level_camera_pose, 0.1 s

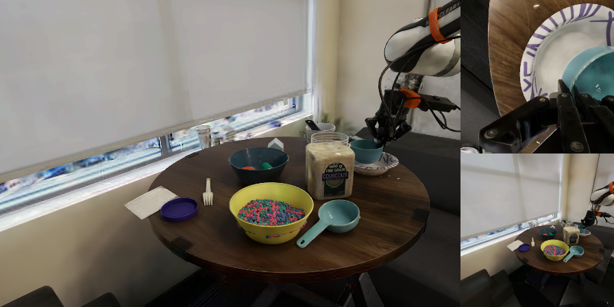R 414 324 786, -22 97 1, -97 -22 0, 4. Camera 386, -3 36 93, 100 8 0
R604581447478597501403478500004

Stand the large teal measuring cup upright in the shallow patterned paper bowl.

R605584446477597501403477500000
